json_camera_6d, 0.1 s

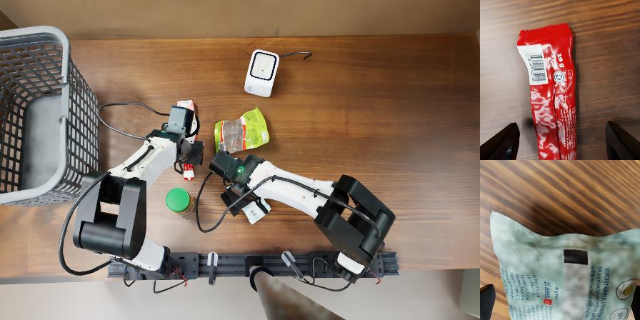R 22 107 876, 0 31 95, 83 -53 17, 99. L -154 -17 921, 4 7 100, 99 13 -5, 59. Camera 893, 0 -30 -95
{"right": {"position": [0.022, 0.107, 0.876], "rotation": [-0.556, -0.791, 0.256, 0.831, -0.530, 0.166], "gripper": 0.099}, "left": {"position": [-0.154, -0.017, 0.921], "rotation": [0.128, -0.990, 0.062, 0.991, 0.125, -0.045], "gripper": 0.059}}

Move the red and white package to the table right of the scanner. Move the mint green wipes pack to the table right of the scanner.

{"right": {"position": [0.030, 0.114, 0.883], "rotation": [-0.570, -0.776, 0.270, 0.821, -0.547, 0.161], "gripper": 0.098}, "left": {"position": [-0.157, -0.006, 0.931], "rotation": [0.138, -0.985, 0.100, 0.990, 0.134, -0.046], "gripper": 0.058}}
